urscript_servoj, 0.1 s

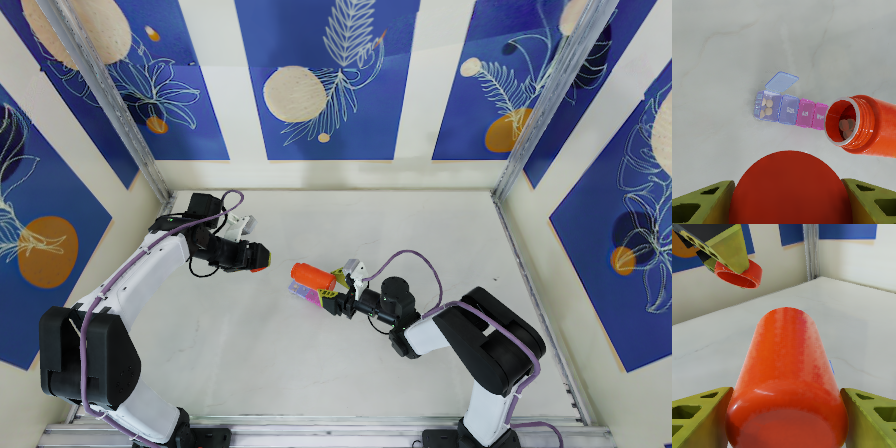R joints 34 106 32 68 -28 6, 324 2 137, 47 88 -9, 86 -48 -15, 52. L joints -7 96 79 -52 32 -4, 361 166 170, 22 -56 -80, -22 -83 52, 50. Camera -73 -30 860, 63 1 -78, 0 -100 -1
servoj([0.5872, 1.8481, 0.5509, 1.1885, -0.4818, 0.1037]) # right
rq_move(112) # right
servoj([-0.1294, 1.6788, 1.3750, -0.9103, 0.5639, -0.0640]) # left
rq_move(119) # left

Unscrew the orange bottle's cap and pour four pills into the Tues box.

servoj([0.5922, 1.6804, 0.5039, 1.2484, -0.4587, 0.0752]) # right
rq_move(140) # right
servoj([-0.0666, 1.6892, 1.4271, -0.9937, 0.7508, -0.1522]) # left
rq_move(149) # left
